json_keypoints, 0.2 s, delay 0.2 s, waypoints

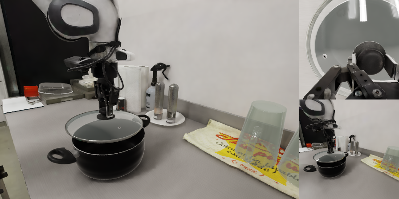R 500 -148 184, -5 0 -100, 8 100 -1, 46. Camera 257 -588 387, 67 67 -31, 71 -70 4
{"arm": {"points": [505.5, -147.7, 303.6, 497.3, -180.6, 183.9, 502.4, -115.2, 183.6]}}

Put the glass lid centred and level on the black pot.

{"arm": {"points": [510.1, -154.0, 311.1, 509.6, -165.6, 191.0, 511.2, -141.3, 191.2]}}
